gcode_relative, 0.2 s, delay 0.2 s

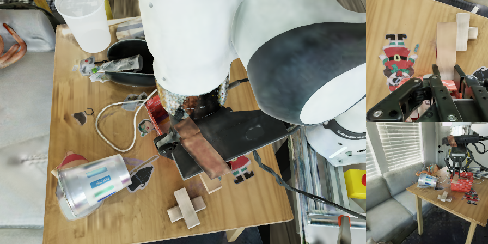R 398 207 134, -9 13 -99, 88 47 -2, 24. Camera 414 391 625, 3 -45 -89, -100 -6 0

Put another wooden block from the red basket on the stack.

G91 G1 X-0.4 Y2.5 Z-10.8 A0.1 B0.1 C0.1 S0.3
